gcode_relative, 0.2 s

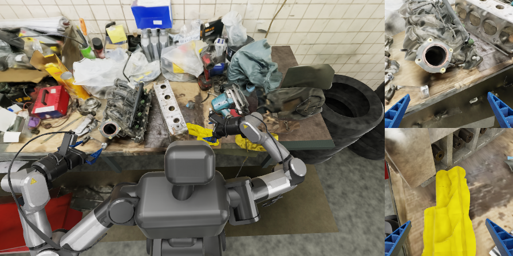R 403 -135 76, 29 67 -68, 92 -38 1, 100. L 240 411 240, 76 -32 -57, -39 -92 0, 101. Camera -164 -30 1044, 52 -2 -85, -3 -100 0

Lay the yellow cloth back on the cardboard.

T1 G91 G1 X3.7 Y9.5 Z-23.3 A0.0 B0.0 C0.0 S101.0
